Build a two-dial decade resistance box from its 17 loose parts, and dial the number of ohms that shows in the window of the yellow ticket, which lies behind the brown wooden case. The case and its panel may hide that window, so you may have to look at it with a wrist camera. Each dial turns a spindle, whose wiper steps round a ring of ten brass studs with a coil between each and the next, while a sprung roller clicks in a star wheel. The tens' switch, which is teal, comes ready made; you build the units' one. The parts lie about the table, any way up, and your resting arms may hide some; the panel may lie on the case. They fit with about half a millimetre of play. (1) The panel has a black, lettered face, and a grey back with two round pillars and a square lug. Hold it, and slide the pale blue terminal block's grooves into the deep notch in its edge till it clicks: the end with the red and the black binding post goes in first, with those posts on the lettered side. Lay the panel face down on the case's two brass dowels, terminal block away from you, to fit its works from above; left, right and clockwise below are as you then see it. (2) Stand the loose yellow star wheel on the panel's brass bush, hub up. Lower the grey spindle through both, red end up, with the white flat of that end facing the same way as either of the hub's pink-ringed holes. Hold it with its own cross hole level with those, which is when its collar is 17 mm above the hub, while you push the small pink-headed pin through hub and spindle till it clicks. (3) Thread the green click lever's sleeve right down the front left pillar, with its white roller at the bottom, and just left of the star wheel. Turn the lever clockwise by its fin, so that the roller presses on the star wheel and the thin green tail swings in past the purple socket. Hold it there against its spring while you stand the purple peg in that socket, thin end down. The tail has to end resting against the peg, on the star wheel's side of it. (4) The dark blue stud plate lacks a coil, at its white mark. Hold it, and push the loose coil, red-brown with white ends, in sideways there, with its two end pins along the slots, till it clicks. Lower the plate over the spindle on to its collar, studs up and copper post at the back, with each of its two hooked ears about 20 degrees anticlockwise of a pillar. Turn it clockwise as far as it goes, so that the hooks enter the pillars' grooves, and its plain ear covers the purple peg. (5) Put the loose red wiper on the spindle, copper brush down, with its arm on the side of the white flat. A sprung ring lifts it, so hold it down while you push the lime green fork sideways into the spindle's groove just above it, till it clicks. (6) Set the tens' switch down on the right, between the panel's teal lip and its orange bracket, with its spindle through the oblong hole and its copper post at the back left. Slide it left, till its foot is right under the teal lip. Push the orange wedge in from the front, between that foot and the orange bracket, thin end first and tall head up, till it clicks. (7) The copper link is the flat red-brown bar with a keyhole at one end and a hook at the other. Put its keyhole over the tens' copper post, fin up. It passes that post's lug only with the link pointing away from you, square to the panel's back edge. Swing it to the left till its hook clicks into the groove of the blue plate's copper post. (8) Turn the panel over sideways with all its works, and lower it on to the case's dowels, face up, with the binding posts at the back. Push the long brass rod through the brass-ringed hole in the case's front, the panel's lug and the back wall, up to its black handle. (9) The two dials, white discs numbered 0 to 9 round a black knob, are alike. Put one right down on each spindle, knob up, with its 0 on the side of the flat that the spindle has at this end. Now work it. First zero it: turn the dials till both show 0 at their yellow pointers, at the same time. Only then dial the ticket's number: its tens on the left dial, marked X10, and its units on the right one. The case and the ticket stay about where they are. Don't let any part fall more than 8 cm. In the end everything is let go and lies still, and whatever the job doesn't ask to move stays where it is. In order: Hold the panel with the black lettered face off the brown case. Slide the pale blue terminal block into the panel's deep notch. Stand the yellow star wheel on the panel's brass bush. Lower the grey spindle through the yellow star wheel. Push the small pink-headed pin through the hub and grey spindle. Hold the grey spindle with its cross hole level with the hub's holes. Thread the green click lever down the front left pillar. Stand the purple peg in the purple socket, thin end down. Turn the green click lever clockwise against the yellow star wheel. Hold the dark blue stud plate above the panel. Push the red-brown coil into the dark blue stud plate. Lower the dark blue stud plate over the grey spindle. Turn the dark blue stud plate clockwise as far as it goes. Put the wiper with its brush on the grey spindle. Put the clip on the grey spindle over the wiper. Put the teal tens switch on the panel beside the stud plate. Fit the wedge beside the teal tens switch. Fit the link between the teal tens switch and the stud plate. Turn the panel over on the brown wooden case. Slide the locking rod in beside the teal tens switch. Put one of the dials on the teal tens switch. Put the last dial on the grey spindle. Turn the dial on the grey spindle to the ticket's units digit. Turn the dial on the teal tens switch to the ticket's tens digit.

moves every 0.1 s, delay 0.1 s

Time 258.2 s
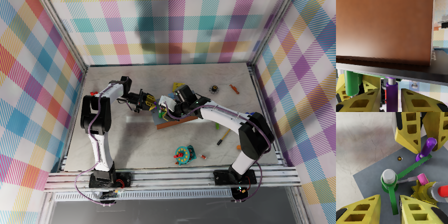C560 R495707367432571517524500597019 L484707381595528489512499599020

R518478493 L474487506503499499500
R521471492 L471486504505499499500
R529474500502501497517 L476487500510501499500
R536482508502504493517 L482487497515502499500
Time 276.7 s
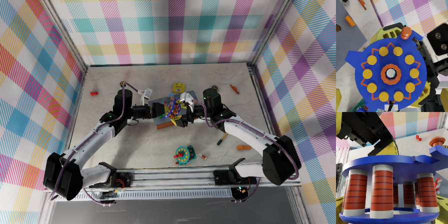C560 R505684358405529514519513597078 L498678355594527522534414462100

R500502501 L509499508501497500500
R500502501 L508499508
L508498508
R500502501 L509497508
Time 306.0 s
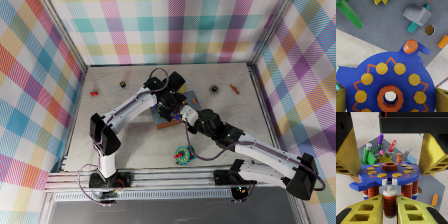C560 R518688355443548566558466574012 L511692362534593514557467576084

R501489497 L499498501
R502489497 L498498502
R502489498 L499498502
R502489498 L499498502
R501490498 L498498502
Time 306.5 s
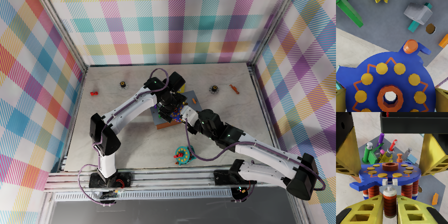C560 R518688354443549566558466574012 L512692362535593513557468575084

R501490499 L497498503
R501492500 L495499507503498502490
R500492501 L493501508503497503490
R500493501 L493501509503497503490
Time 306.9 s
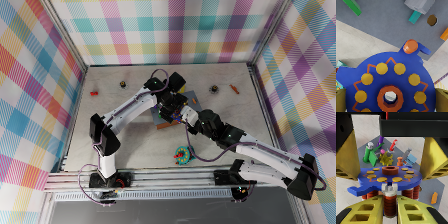C560 R518687354444549566558466574012 L513691360538592511558467575084

R500494501 L493502509503497503490
R500494501 L493502508502497503490
R500495502 L493502508502497503490
R500495501 L494503508502497503490
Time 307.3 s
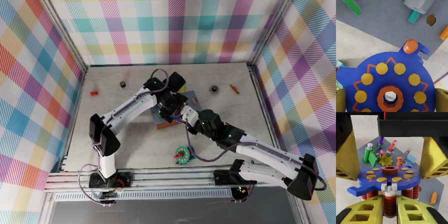C560 R519687354444549567558466574012 L513691360538592512558467575084

R500495501 L494502507502498503490
R500496501 L495502506502498503490
R499496501 L496502505501498502490
R499497501 L498502504
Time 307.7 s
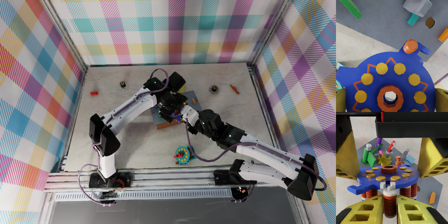C560 R519686354444548567559466573012 L512691361537592513558467575084

R498499500 L499501503
R498499499
R498499499
R498500499 L500502501
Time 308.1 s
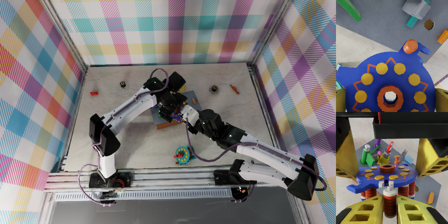C560 R519685354444548568559466573012 L512691361536592514558466575084

R498501499 L500502501
R498504499 L501502500
R500509498497499498490 L501502500
R501511497497499497490 L501502500
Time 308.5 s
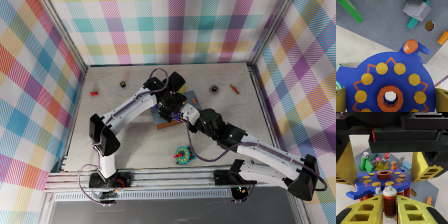C560 R518683355443544569561466572012 L512691361535593514558467575084

R501511497497499497490 L501502500
R501511497497499497490 L501502500
R501511497497499497490 L501502500
R501511496497499497490 L501502500
R501512496497500497490
R502512496497500497490 L501502501
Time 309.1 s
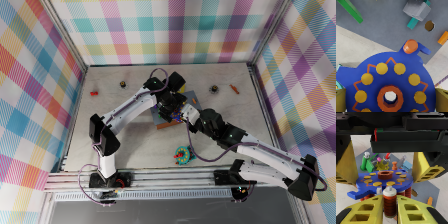C560 R518683355443545569560466572012 L512691361535593514558467575084

R501512496498500497490 L501502501
R501511496498500497490
R501510496
R502510497
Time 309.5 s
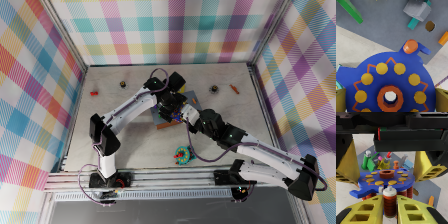C560 R518683354442545568560467573012 L512691361535593514558467575084

R502510497
R502509497
R501509498
R502507499
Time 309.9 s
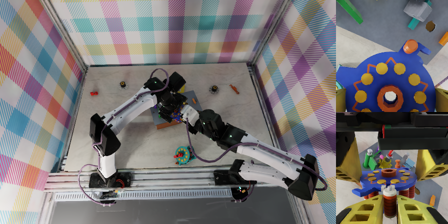C560 R518684353442547567559467573012 L512691361535593514558467575084

R502505500
R501502501
R501501501
hold
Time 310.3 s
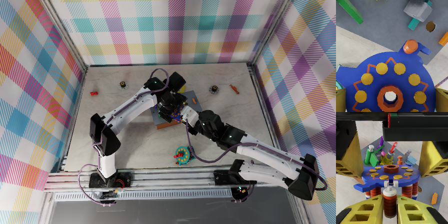C560 R518686353443548567559467574012 L512691361535593514558467575084

hold
R501501502
R501502502
R500503503
R499502504
R498502505
R497501506
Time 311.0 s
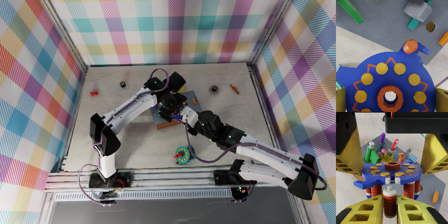C560 R518688353444549566558467574012 L512691361535593514558467575084

R497498506
R497497506502500502490
R498496505502500503490 L501498499
R497496504502500503490 L501498499
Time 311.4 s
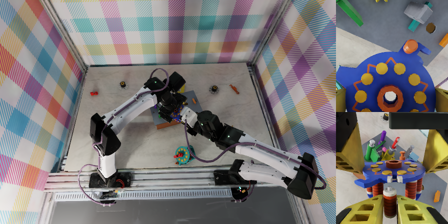C560 R518689353444550566558467574012 L511692362534593514558468575084

R497496504502500502490 L501498499
R497495504502500502490 L501498498
R497495503 L501498498
R498495503 L501498499
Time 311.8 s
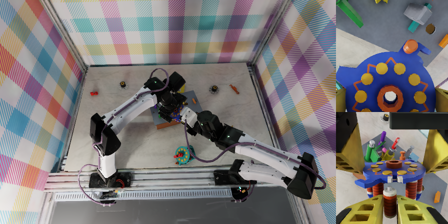C560 R518689353444550566558467574012 L511692362534593514557468575084

R499496502 L500498499
R499497502 L500498499
R500498501 L501498499
R500498501 L500498498
